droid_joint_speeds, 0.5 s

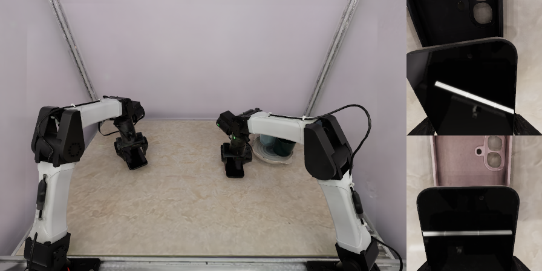R joints 38 127 106 -59 8 38, 386 -125 52, 21 0 -98, -1 -100 0, 72. L joints -14 127 108 -71 1 -39, 414 297 54, -3 -1 -100, 42 -91 0, 74. Camera -173 1 653, 77 0 -64, 1 -100 1

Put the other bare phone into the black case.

[-0.09, 0.22, 0.34, -0.11, -0.03, -0.08, 0.34, 0.09, 0.14, 0.20, -0.02, -0.01, 0.10, 0.35]
